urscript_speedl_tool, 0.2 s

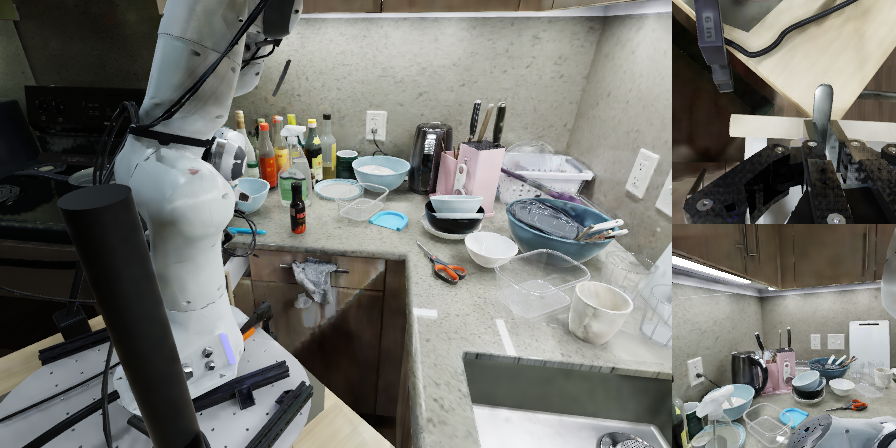R -355 547 821, -23 89 -39, -97 -21 9, 12. Camera 544, 0 47 88, 100 0 0

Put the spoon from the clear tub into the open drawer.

speedl(in_tool([-0.099, -0.002, 0.017, -0.16, -0.31, 0.21]), a=5)
rq_move(255)
